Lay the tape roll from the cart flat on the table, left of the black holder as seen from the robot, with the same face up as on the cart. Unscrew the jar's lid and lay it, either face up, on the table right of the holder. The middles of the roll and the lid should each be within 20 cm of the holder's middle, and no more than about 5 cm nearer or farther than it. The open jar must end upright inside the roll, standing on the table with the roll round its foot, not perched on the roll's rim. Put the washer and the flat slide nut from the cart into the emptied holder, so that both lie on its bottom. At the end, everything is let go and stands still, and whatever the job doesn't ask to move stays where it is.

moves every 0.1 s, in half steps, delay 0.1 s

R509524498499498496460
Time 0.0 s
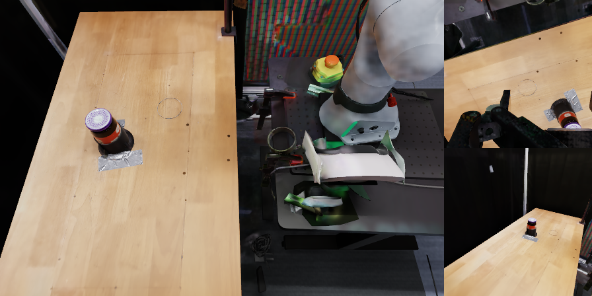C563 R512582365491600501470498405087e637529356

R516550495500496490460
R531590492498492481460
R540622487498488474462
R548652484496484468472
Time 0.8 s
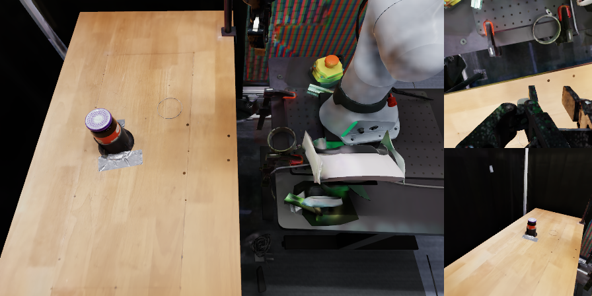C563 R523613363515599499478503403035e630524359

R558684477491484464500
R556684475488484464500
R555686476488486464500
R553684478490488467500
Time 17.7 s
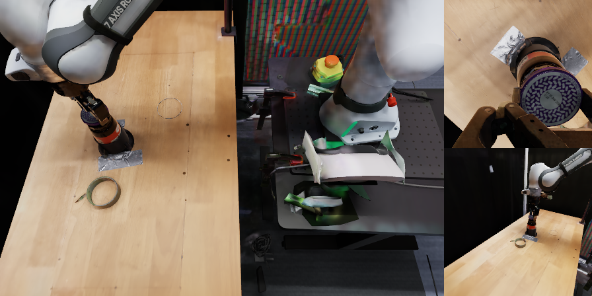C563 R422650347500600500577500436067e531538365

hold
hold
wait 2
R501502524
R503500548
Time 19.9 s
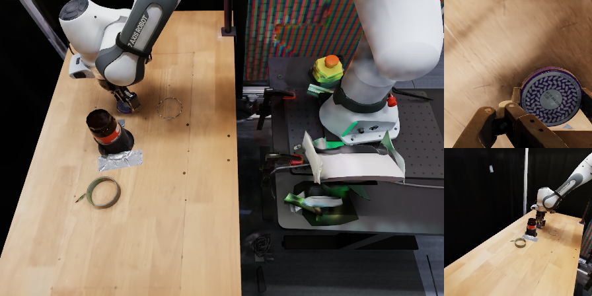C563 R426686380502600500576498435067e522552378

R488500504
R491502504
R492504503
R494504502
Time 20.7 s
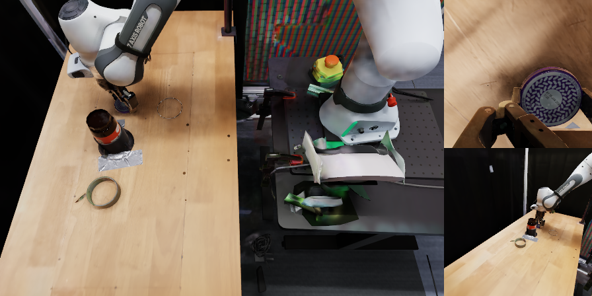C563 R425686381501600500577500437067e521553377

hold
R500500500498502501520
R500500500498502501520
R502476499498502501520
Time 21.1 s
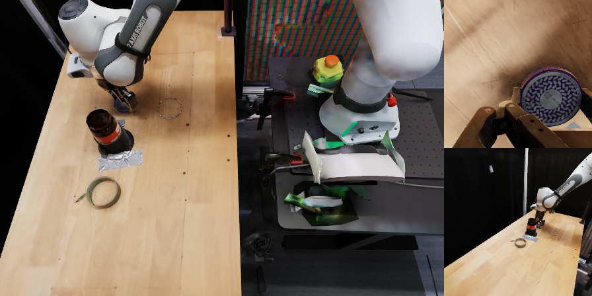C563 R424686381500600500577500437070e521553377

R502452499500502500513
R504410499
R509374498
R515336494
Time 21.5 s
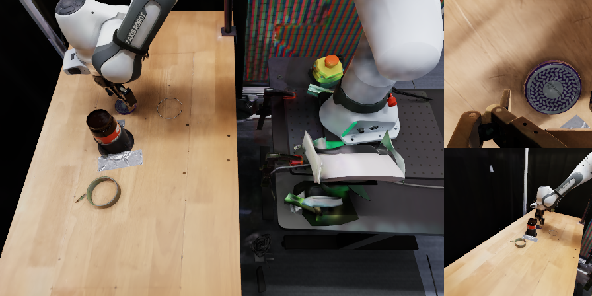C563 R422681382498600501577502437087e523551377

R520312487496502495500
R524318452495502494500
R524334419494500495500
R521388374494500495500
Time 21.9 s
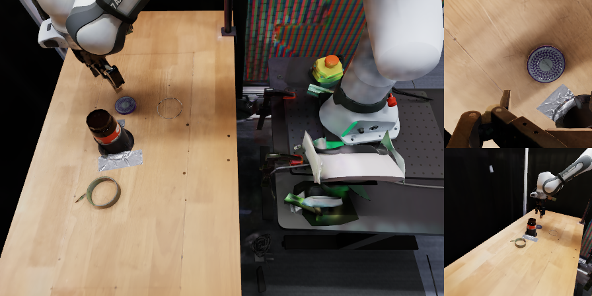C563 R421657380498600502577503437087e529541374

R517436342496502495500
R514496332498504494500
R510536337498506494500
R510580393498506494500
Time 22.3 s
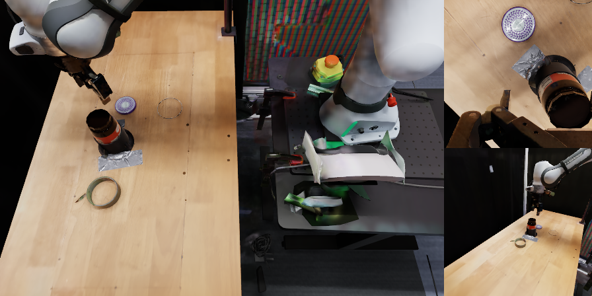C563 R421647357498600500579502438087e533537368

R505610446499506496500
R499608488500508497500
R497596510502508499500
R497558512503506500500
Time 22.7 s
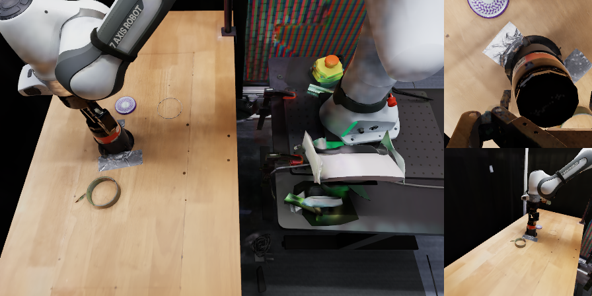C563 R422661346501600499579499438087e528542364

R495524506503506500500
R495500504503506500500
R495490504504506502500
R497490502
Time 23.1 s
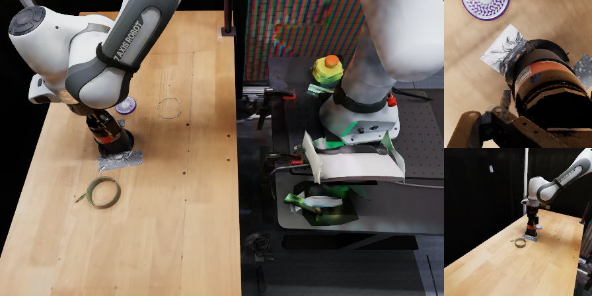C563 R422667347501600499578499438087e525545365

R501494502
R503494500
R504496499
R504496499
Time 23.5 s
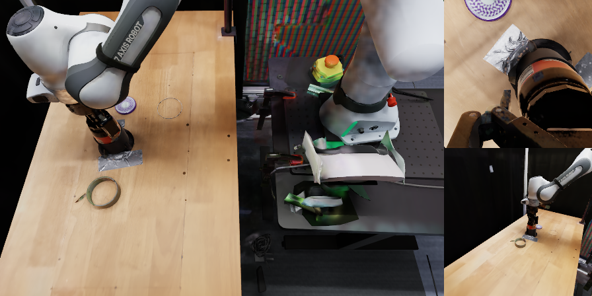C563 R421666347500600500577500436087e525545365

R506496501
R506496501
R506496501
R506496501
R506496501
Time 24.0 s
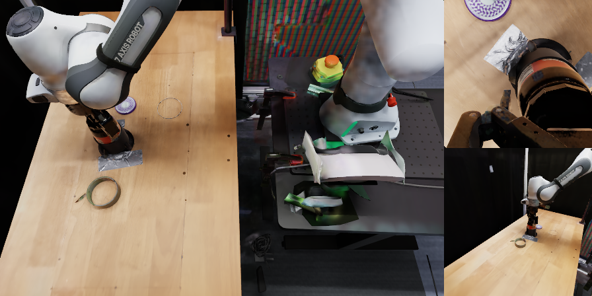C563 R421666347500600501577501436087e525545365

R506498501
R506500501
R507500500
R507500500
R506500501
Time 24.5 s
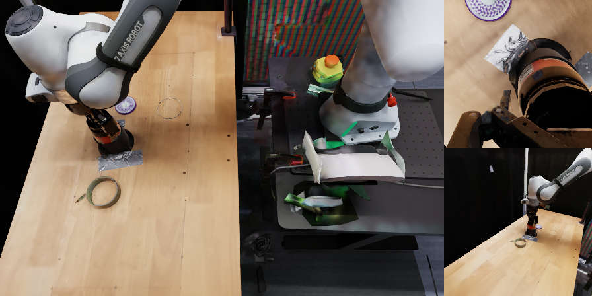C563 R421666347500600501577501436087e525545365

R504500502
hold
hold
hold
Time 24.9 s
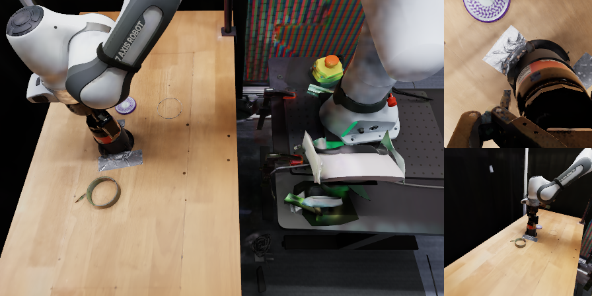C563 R422666347500600501577500436087e526544365

hold
R498500501497500500460
R498500501497500500460
R500502500497500500460
R499502498497498500460
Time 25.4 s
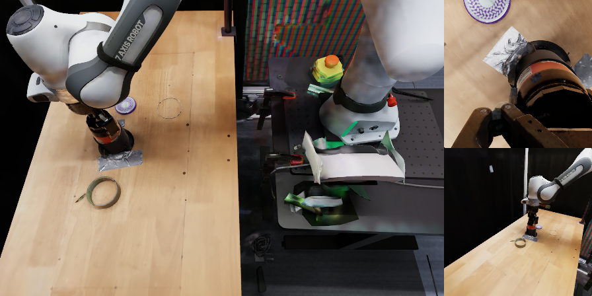C563 R422666348500600501577500436071e526544365

R500502497500498500460
R500502497500498500460
R500480497500498500460
R500458497
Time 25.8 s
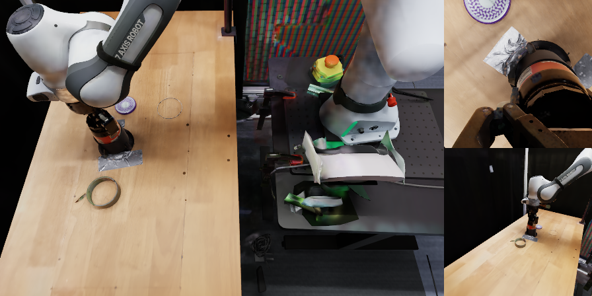C563 R422666348500600500576500436070e526544365

R500420497
R499384498
R498348491498498501490
R498326484495500504490
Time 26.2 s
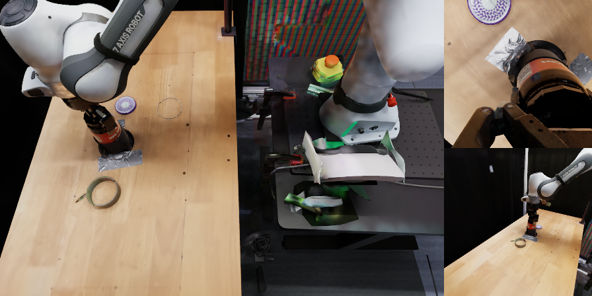C563 R422659348501600501577500436070e528541365

R497358440487500510490
R498402394478500517490
R497454357471498522490
R500490340468498524490
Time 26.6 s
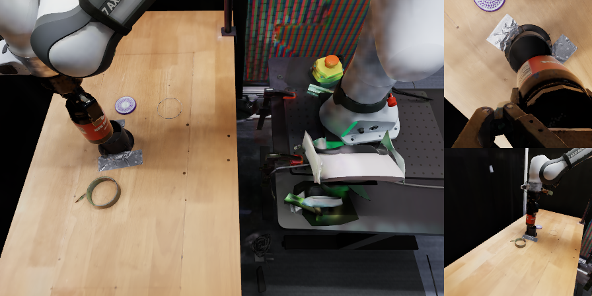C563 R422641339496600496577500436070e535535364

R497522347469500526490
R494540359472502526490
R490556397478504521490
R486568431485506516490
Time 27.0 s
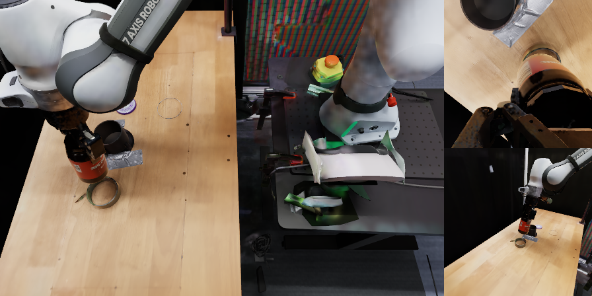C563 R424645317487597482579499438070e536534361

R478564464488508511490
R471554482492508509490
R469528488493508508490
R468504491496506508490
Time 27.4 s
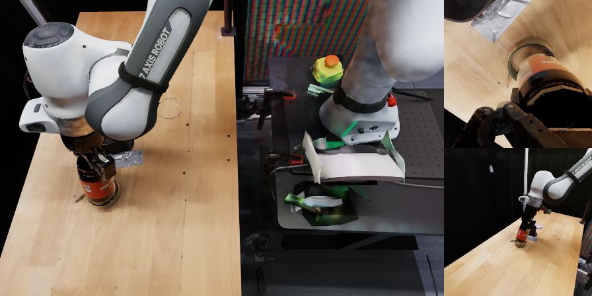C563 R426657311484596477579498438070e532537360

R468488494496506508490
R468480494496506508490
R468480494498506507490
R471480494498506507490
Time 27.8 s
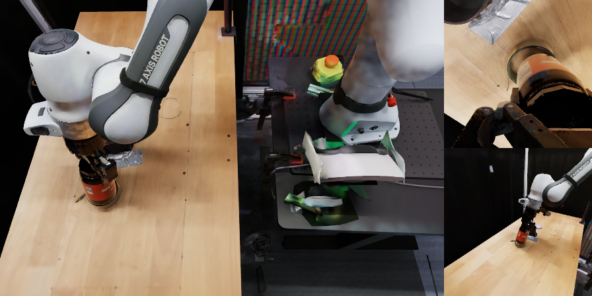C563 R425659311484596477578498438070e531538361

R474482495498506507490
R481486494498504504490
R490492493
R496498495
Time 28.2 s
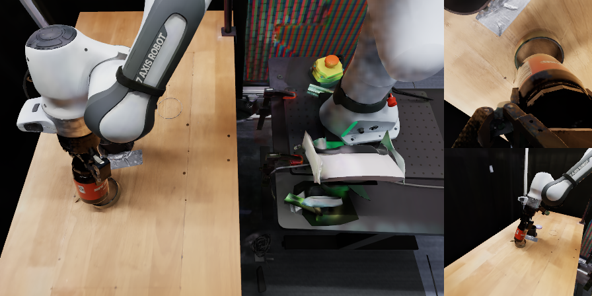C563 R422656310480595476577500437070e531538360

hold
R503504500
R501504502
R501504502
